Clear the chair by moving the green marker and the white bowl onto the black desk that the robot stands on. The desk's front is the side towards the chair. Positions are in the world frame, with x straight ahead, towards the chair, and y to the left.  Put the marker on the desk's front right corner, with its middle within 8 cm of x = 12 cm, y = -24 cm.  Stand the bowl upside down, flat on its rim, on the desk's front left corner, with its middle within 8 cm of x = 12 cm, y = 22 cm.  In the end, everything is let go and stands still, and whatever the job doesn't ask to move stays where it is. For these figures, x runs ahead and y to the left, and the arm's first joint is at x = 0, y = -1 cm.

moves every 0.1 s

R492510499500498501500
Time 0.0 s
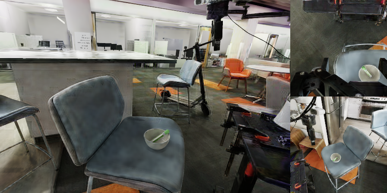C520 R575501407523597512469519407089e670404363

R485519499499496502500
R476530498499493502492
R471538497498491502492
R475535498498492502494
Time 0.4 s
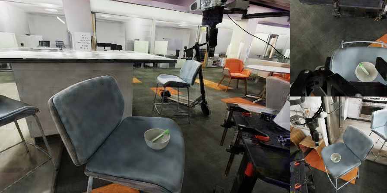C520 R570508406520597512473517405081e665403365

R474536498498491502487
R472536498498491503487
R470538498498490503487
R470540498498490503483
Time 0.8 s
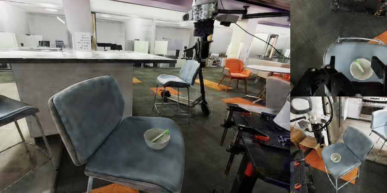C520 R562519405517598511480514403066e655402369

R469542498498489503486
R469543498498489503490
R476531500499491502500
R476531500499492502491
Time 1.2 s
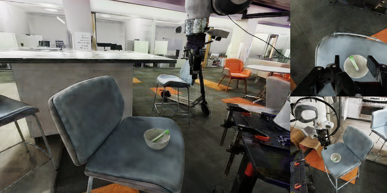C520 R555531404513599509488511401053e645403373

R473531501499491502491
R468535501499490503492
R474528502500491502500
R473531502499491502500
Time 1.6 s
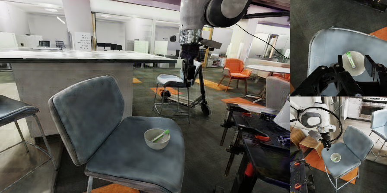C520 R549540403510599508495509401044e635405376

R472534502499491502500
R469538502499490502500
R474530502499492502500
R473533502499491502500
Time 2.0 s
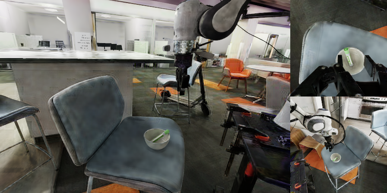C520 R543550403508599507502507400044e625408379

R472535502499490502500
R470539502499489503500
R475531502499491502500
R476534502499491502500
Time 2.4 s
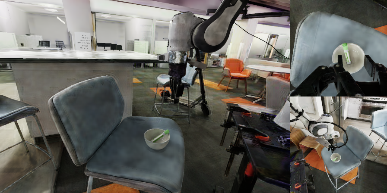C520 R537560402506600505509505401044e615413383

R475537502499491502500
R473541502498490503500
R477533502499492502500
R478536503498491502500
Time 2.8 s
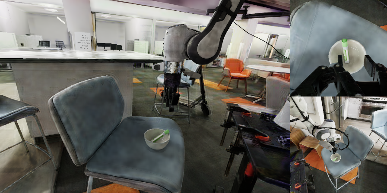C520 R532570402504600504516503401044e607419386

R477538504498491502500
R477539504498490503500
R479541504498491503500
R482539503498491503500
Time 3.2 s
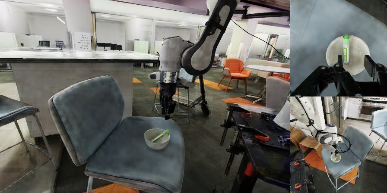C520 R528581402502600502524501403044e599426389

R484534503498492502500
R486524503499494502500
R487519503499495502500
R489515503500496502500
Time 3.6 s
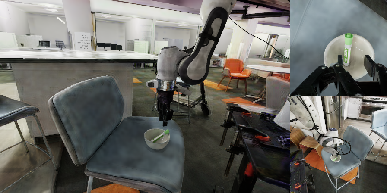C520 R526589401502600500528499404044e594433392

R490513503500497502500
R492512503500497502500
R492511504500497502500
R493510504500497502500
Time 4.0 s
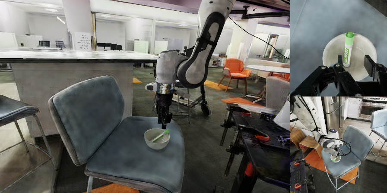C520 R526593401502600500529499404044e592436393

R493510504
R494510504
R494507504
R495504505
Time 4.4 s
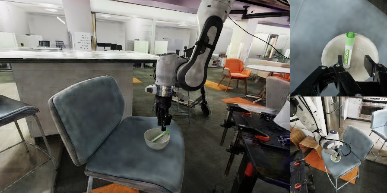C520 R525595401501600499529499404044e590437393

R495502505
R495500505
R495500505
R495500505
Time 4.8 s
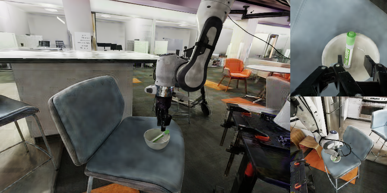C520 R525596401501600499530499405044e590438394

R496500505
R498500503
hold
hold
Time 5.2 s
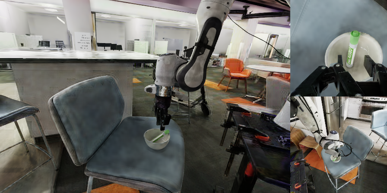C520 R524596403500600500531500405044e590438394

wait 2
R500508496
R501515494
R501523494
R501527496500501500500
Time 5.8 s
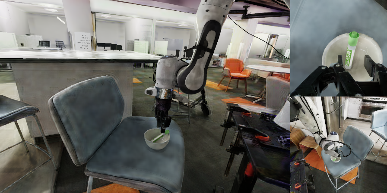C520 R525599401500600499532499405044e589441395

R499526498
R498519501
R498515502
R498512503
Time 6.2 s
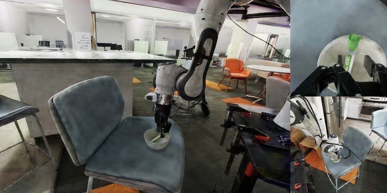C520 R525605400500600498532498405044e586445396

R498510503
R499510502
R499508502
R499509502
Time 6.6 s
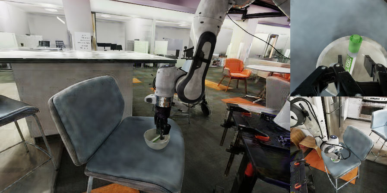C520 R525608400500600498532498405044e585448396

R499509503502502499500
R500508503502502499500
R500506503502502500500
R500503502
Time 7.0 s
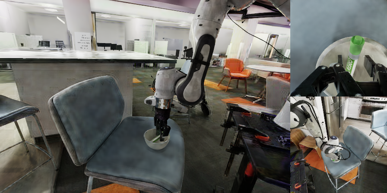C520 R524610400500600498532498405044e584449396

R500501502502502500460
R500500502502502499460
R500500502502502499460
R500500502502502499469
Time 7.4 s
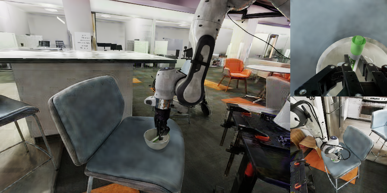C520 R524610401500600499531499405020e584450395

R501500501501501499479
R501500501501501499483
R501500501500501500483
R501499501500501500483
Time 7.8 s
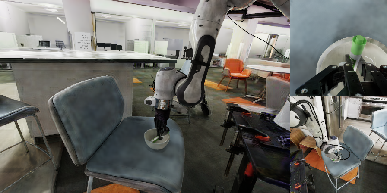C520 R524610401500600500530500405018e583450394

hold
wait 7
R502487501
R502475501
R505461501500505500490
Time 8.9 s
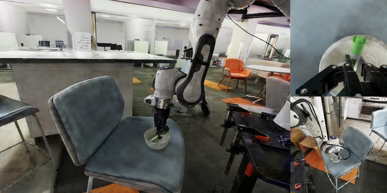C520 R523608402499600500529501404018e584448394

R510450500499509500490
R516446498498516501490
R521447497498521501490
R526449496497525502490
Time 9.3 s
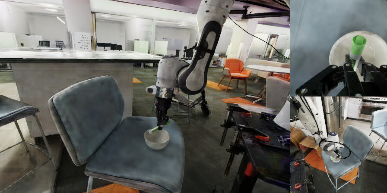C520 R524596404496600501515502401018e590438393

R528451496497527502490
R530452498498528503490
R531453500499529504490
R533455502500529504490
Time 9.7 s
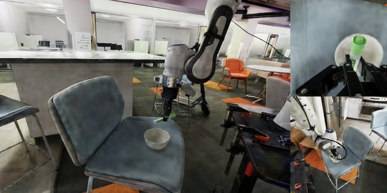C520 R530584406494600502487501401018e598428390

R534456502500529505490
R535458501500529505490
R536459501500529505490
R538461502501529505490
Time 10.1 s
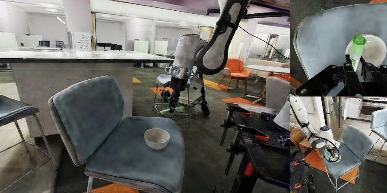C520 R539574409491599505459501409018e607419386

R538463503501529505490
R539465503502529505490
R539466502502529505490
R540468502502528505490
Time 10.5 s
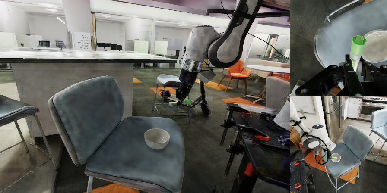C520 R549566413490599512434503425018e617412380

R540470501501528505490
R541472501501528505490
R542474501501528505490
R543476501501528504490
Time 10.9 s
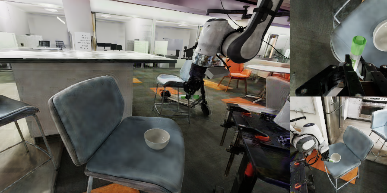C520 R560559417490598519416502446018e629407379

R543477503501529503490
R542477504501529503490
R541477506502529503490
R542479508502529502490
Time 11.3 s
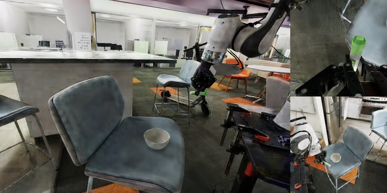C520 R572555420495597524404501473018e645404384

R543480509503528502490
R543481508503528502490
R543483508504528501490
R544484508504528501490
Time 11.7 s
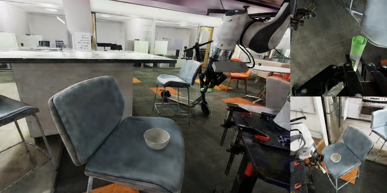C520 R584551423501596528400501502018e659404385

R544486508504528500490
R545488509504528500490
R545490509505527500490
R546492509505527499490
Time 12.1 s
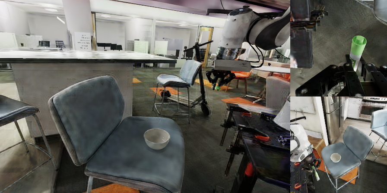C520 R597549427510595530405500531017e670405382

R546494508505527499490
R546496508504527498490
R546497508504528498490e525506489
R546500508504528497490e518505491
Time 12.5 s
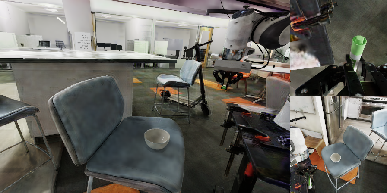C520 R610548430520593530418500557017e676406379

R545502508503528497490
R545506507503527497490
R545509508502528497490
R545513507502528496490
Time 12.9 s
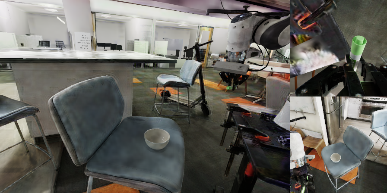C520 R622550433530592526437499578017e677406378

R545517507502528495490
R544521507501528494490
R543524508501528493490
R538527509501527494490
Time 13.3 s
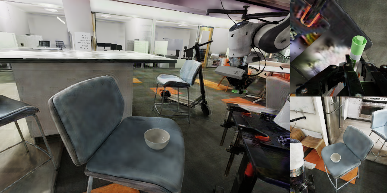C520 R634555434539590517462499592017e671405380

R533531510501527494490
R528533509500526494490
R525534508499525494490
R520533508499522494490
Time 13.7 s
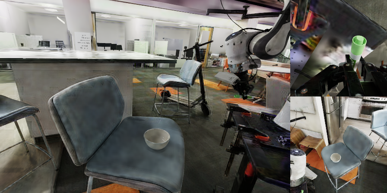C520 R642563434545589506486500599017e655404387

R517531508500519494490
R512524508500513495490
R508521507501508496490
R504519506500504498490
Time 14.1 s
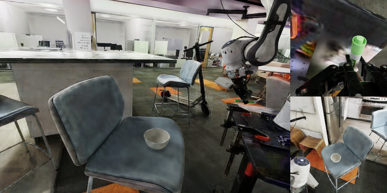C520 R647570435549587500500500600017e638407392

R501517504
R500515503
R500513503500501499490
R500513503e467513504
